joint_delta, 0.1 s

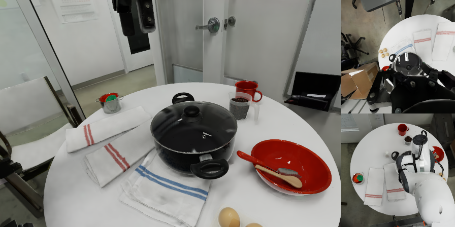R joints -12 8 0 -131 -10 133 8, 493 -130 365, -11 -10 -99, 24 96 -13, 84. Camera 319 -385 403, 55 63 -55, 70 -70 -11

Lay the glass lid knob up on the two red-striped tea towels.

R499592504566523540499500
